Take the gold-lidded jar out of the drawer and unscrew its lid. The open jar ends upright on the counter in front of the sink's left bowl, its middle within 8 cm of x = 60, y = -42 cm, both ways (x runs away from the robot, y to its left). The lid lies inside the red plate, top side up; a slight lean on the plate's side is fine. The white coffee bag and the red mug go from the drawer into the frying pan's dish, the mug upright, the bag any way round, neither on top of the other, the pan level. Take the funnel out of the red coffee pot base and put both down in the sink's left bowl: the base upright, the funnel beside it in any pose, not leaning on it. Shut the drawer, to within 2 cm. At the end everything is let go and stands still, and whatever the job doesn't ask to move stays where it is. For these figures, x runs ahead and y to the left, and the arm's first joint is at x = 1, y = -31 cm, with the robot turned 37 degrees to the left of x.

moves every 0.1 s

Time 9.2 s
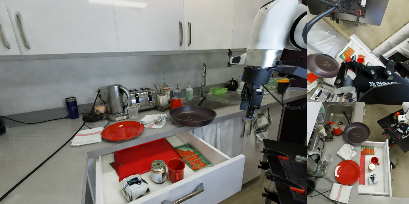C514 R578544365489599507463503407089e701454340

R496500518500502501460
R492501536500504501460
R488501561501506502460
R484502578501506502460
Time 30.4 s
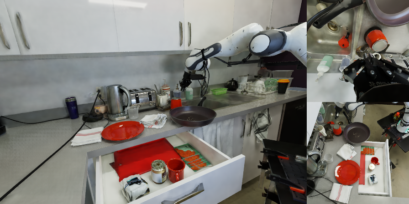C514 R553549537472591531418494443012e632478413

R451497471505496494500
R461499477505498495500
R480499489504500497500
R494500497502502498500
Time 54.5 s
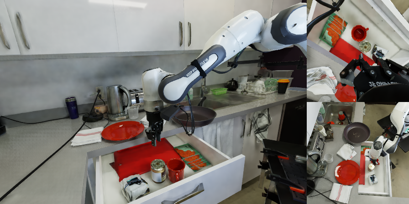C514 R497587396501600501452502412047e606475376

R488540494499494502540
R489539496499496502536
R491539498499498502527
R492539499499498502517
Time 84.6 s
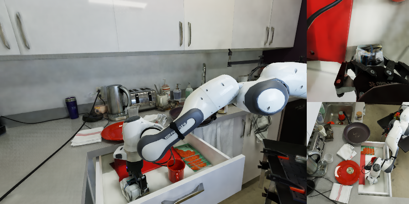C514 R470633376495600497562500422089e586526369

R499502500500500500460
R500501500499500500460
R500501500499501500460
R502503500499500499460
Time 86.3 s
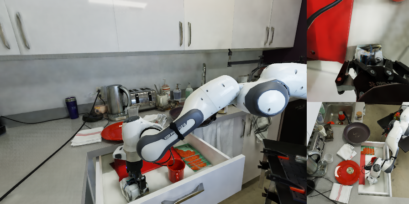C514 R470632376495600497562501421080e586525369

R527450513499508500490
R540436525499514500490
R552426533499518499490
R562422537499520499490
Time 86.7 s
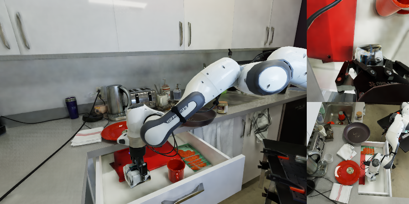C514 R474618385493600498550502414080e589508372

R570423536499521498490
R575428534499521498490
R574430532499522499490
R571430532499522501490
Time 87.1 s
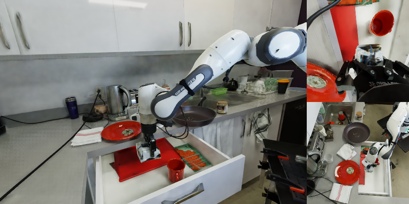C514 R489599400496600500530501405080e599485376

R568429532499522501490
R566430534499522502490
R565432534498522502490
R566435535498522501490
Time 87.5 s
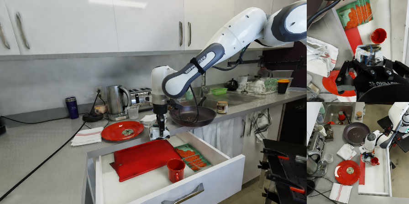C514 R504581415495600501507501400080e612469377

R566437535498522501490
R565441537498523501490
R565445538498524501490
R565454541497526501490
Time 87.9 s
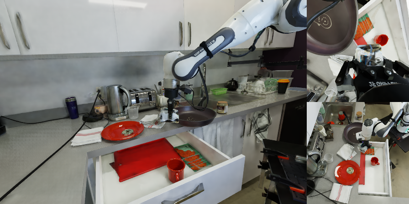C514 R521566432495600502481501402080e624460377

R565461543497527501490
R564479546498529502490
R562493547499531501490
R557514544499531501490
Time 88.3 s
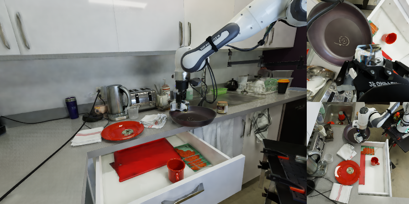C514 R539561451496600503452501412080e631456379

R549529541500531501490
R535533531501526502490
R523533524501521502490
R510521511501512503490
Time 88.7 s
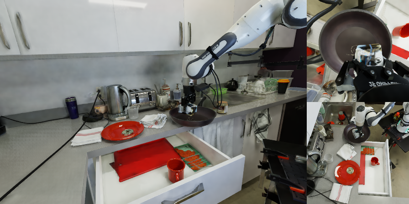C514 R552571463499600503430502428080e631457383

R501508503501506503490
R496498497501502503490
R495493495501501503490
R495492495501500503490
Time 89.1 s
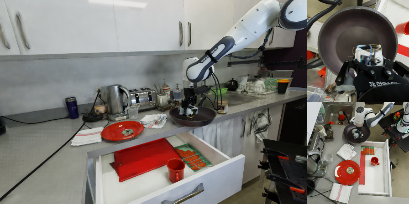C514 R553574464499600504427502431080e630458384

R495492495501500503490
R496492494
R498493494
R501496495
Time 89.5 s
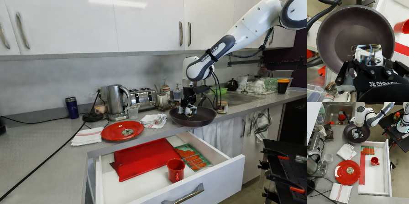C514 R551572464497600504427501431080e630458383

R503498496
R503500498
R502501500
hold
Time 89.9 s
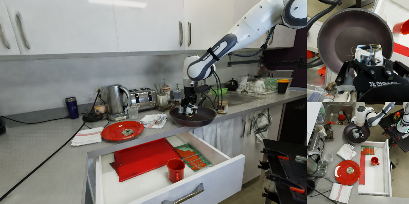C514 R552572463497600504427500431080e631457383

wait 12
R497512502
R496523503
R496532503
R497536502
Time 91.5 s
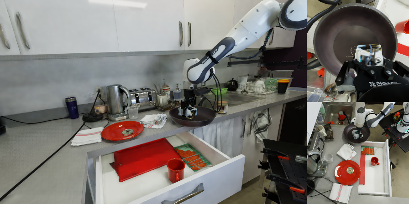C514 R552577464497600505427501432079e629459384

R499534500
R500530499
R501519499
R501510498
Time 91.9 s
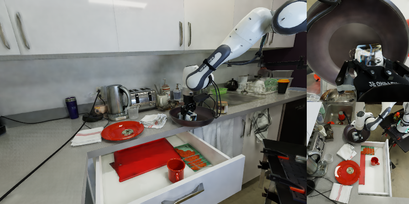C514 R551586464497600505426501432079e626462386

R501503498
R501500498
R501500497
R501500497
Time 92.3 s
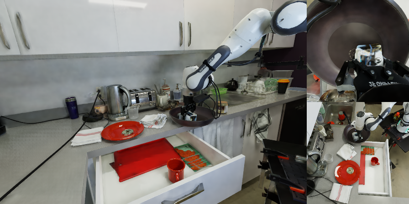C514 R551586464497600505427501432079e625462387

R501500497500498501514
R502500498500498501510
R502500498500499500510
R502499498
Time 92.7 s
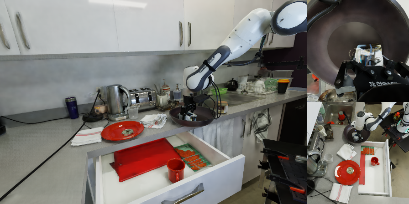C514 R551586464496600505428501431089e626462387

R502499497
R502499497
R502500498
hold
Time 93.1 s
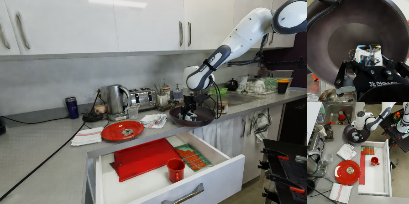C514 R551586463496600505428500431089e626461386

hold
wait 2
R500487500
R500474500
R500463500
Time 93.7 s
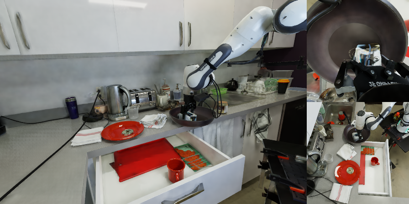C514 R551583463495600505428500431089e627460385

R502456499
R499456489499497498500
R495460479499494497500
R488461462500490496500
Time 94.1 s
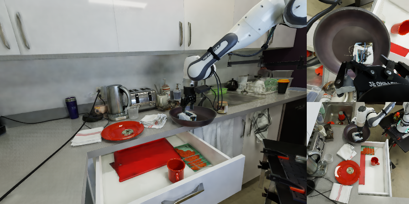C514 R549570460494600504430498429089e633456382

R482461448500487496500
R478469437500486496500
R477476431500485495500
R477494430501486495460
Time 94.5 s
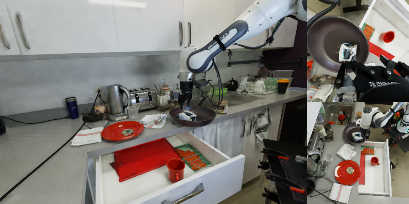C514 R541561440495600502443499418088e636452375

R476508432501487495460
R477525436501488495460
R476535441502489495460
R475546449502489497460
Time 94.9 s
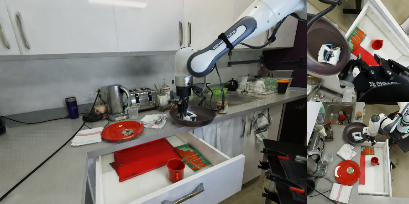C514 R534566418498600500457499410049e634452371

R472554455502490498470
R472562460502491498481
R472567463502491498491
R473569467501491499500
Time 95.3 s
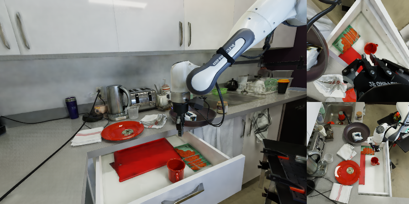C514 R527583402500600499468499405024e626457370

R473569469501491499500
R476559477501492499500
R478549484501493499500
R481531494502495500500
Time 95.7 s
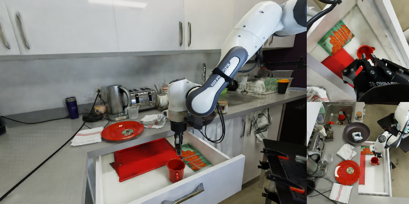C514 R523599392501600498475499403024e616463370

R484517502502497500500
R487508506
R489504507
R491504507
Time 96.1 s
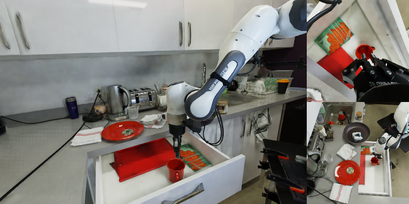C514 R522601392500600499476499403024e614465371

R493505506
R494505505
R496505504
R498503503
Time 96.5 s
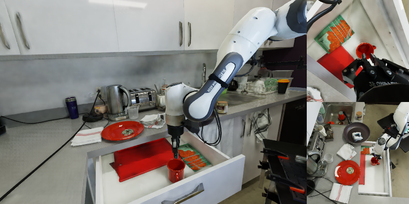C514 R520602393500600500478500403024e613466371

R500501502
hold
R501498499
R501498498
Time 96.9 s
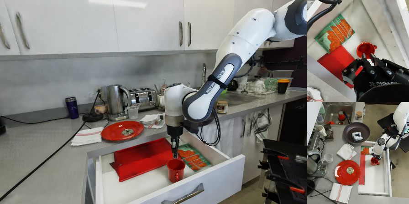C514 R519603393500600500478500403024e612467371

R502498498
R502498499
R502499500
R502499500
R502499499
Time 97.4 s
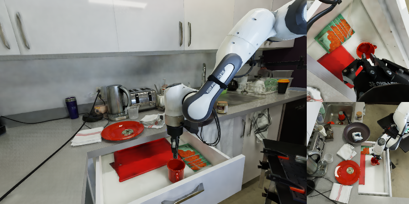C514 R519603393500600500477500403024e612467371

R502499499
R502498499
R502498499
R501498499
R501498500
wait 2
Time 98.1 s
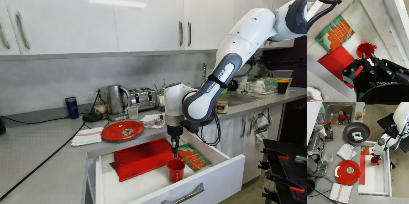C514 R520602393501600500477500403024e612467371

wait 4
R499510500
R498520501
R497530501
R495537501
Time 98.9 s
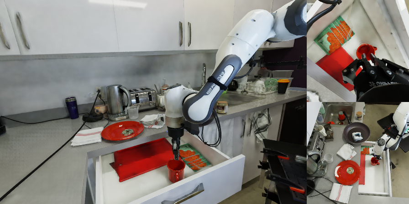C514 R521604393502600500477500403024e611467371

R492541502
R490542503
R489541503
R489539503501500503500
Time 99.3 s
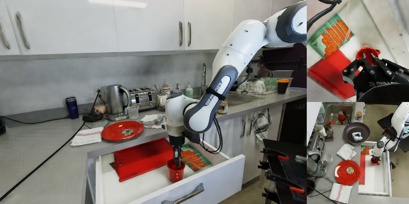C514 R522614392503600500477500403024e607472372

R488529503501500503500
R488519503501500503500
R487511504501500503500
R488507504501500503500
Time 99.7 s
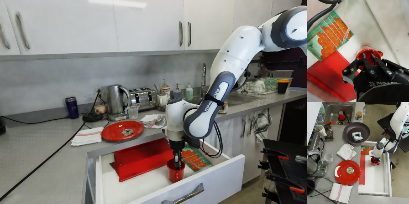C514 R522620392503600500477500403024e604475373

R488506503501500503500
R490507503
R492507503
R494506502
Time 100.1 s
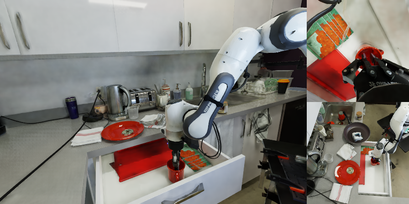C514 R520621393501600500477500403024e604476373

R496504501500500501540
R498502500500500500540
R500500500500500500540
R501499500500500500535
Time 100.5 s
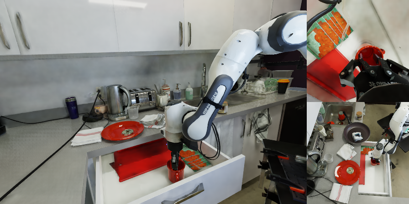C514 R519622393501600500477501403049e603478373

R501499500500500500525
R501499500500500500521
R501499500500500500521
R501499500500500500521
R501499500500500500521
R501499500500500500521
R501499500500500500521
R501499500500500500521
R501499500500500500521
R501499500500500500521
R501499500500500500521
R501499500500500500521
R501499499500500500521
R501499499500500500521
R501499499500500500521
R501499499500500500521
R501499499500500500521
R501499499500500500521
R501499500500500500521
R501499500500500500521
R501499500499500500521
R501499500499500500521
R501499500500500500521
R501499500500500500521
R502484500500500500521
R502469500500500500521
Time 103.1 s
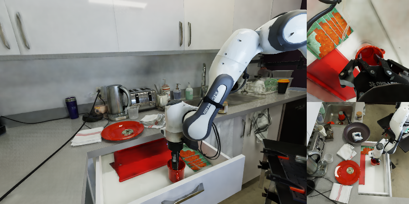C514 R519622393501600501477501403051e603477373

R504449500500500500521
R507435500499500499521
R509434500499500498521
R510439500499500498521
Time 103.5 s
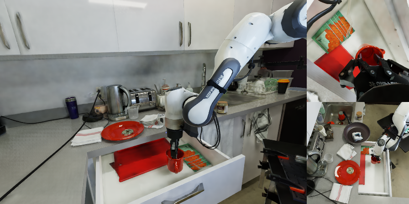C514 R518604394499600501477501403051e611468371

R509461500499500498521
R508481499499500498521
R507496499499500497521
R505503499499499497521
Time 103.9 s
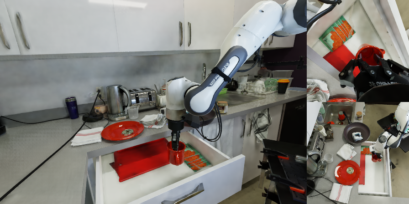C514 R520596394499600501477501403051e616463370

R503503500499499497521
R501502500499499498521
R499501501499499499521
R498500501499499499521
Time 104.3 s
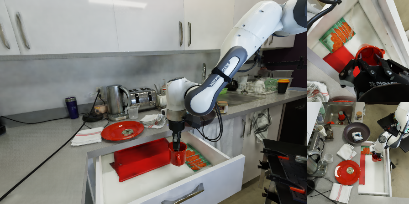C514 R521597394500600501476501403051e616463370

R497500501499499499521
R496500501499499500521
R496501501500499500521
R497502500500500500521
